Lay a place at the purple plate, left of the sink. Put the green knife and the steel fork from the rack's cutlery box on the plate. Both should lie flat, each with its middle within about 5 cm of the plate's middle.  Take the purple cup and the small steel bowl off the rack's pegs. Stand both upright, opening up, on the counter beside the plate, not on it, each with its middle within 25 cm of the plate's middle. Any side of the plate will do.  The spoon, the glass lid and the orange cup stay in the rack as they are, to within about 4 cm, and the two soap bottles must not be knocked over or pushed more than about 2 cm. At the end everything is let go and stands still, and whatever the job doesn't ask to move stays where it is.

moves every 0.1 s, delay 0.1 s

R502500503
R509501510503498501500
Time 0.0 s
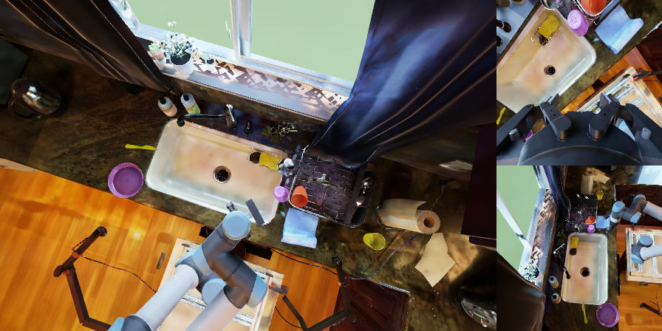C581 R486747229498600499548500413085

R520503521506496502500
R533505531509494503500
R545507540511493503500
R557508545514491503500
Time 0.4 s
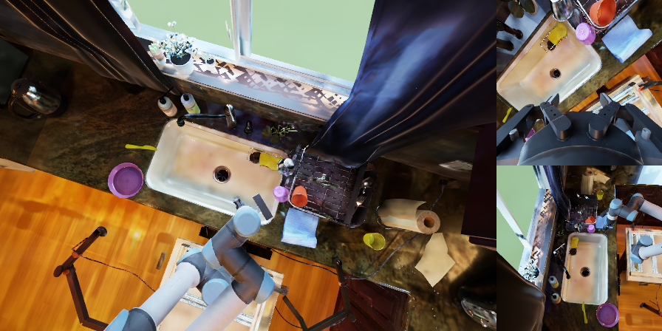C581 R492747236496600505552506415085

R569509548517489502500
R581511547520488499500
R592512543521487496500
R602514536522487493500
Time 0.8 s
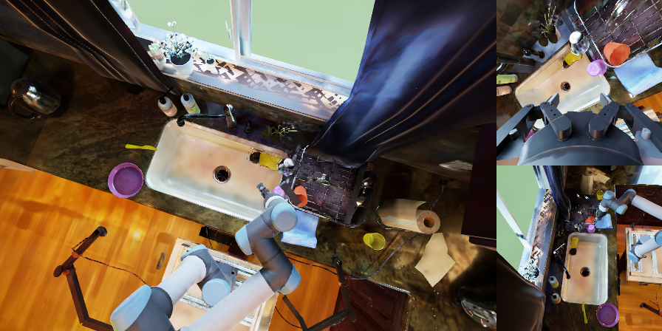C581 R516750253492597525562524425085

R608515528522486491500
R612517517523487488500
R613518506522487485500
R610519495521488482500
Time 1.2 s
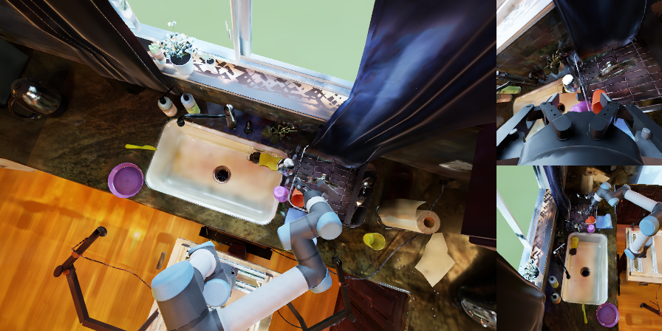C581 R560756264497585553579535449085

R605519485519488480500
R597520476517490479500
R587519470514491479500
R575519467512493480500
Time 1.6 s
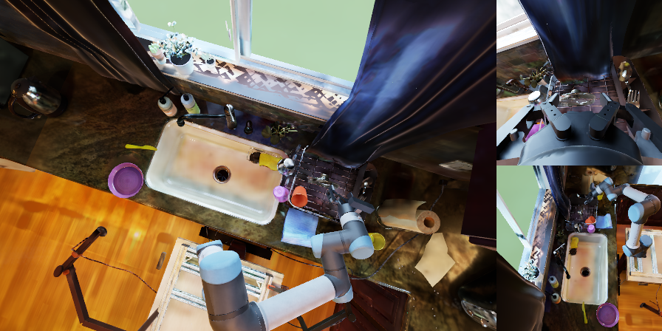C581 R597762259508569572592522469085

R562517467510494482500
R548515470508496485500
R535511476506497488500
R521507485503499493500
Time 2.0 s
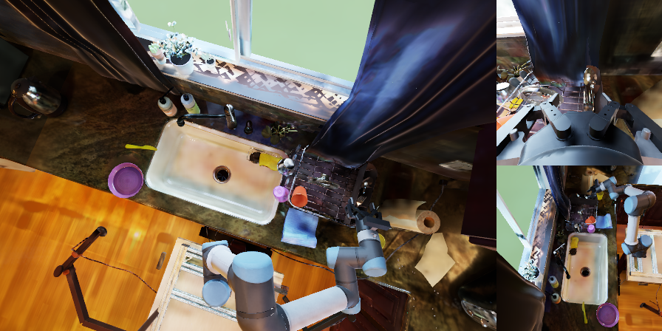C581 R619768248517557581597504477085

R509504493501499497500
R502503498
R500502499
R500502499
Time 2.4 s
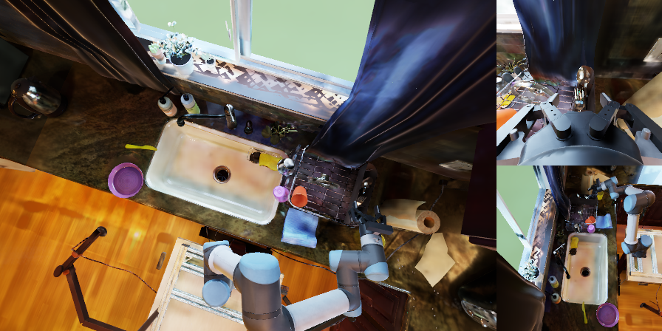C581 R622769245518555582598500478085

R500502499
R500502499
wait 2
R501504503500500500466
R501506506500500500466
R501506509500500500467
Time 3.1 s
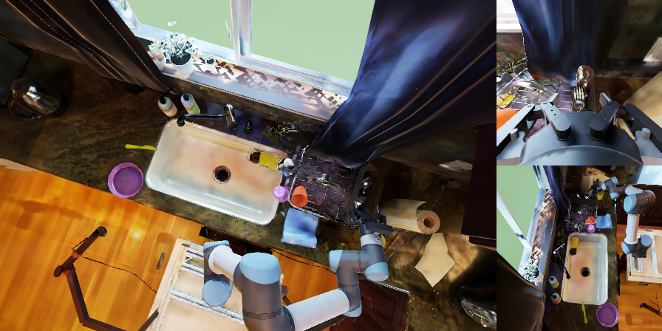C581 R623770246518555582598500478076

R501505509500500500483
R501504508
R501504508
R500503508
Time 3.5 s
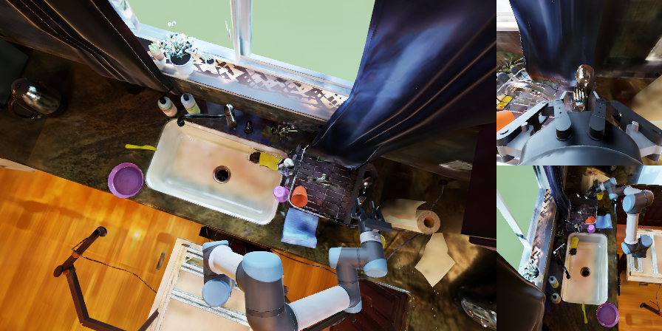C581 R623772248518555582598500478051

R501503507
R500503506
R501502506
R500502506
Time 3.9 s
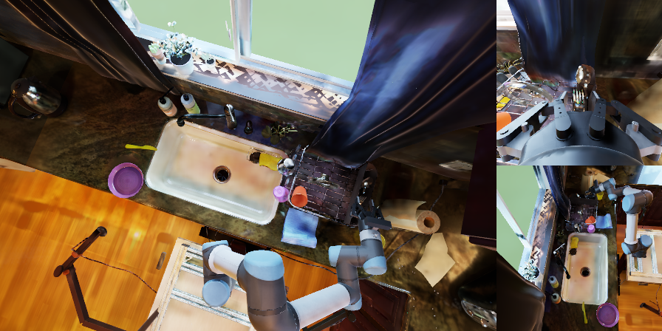C581 R624773250518555582598500478051

R500502506
R500502505
R500502505
R500501505
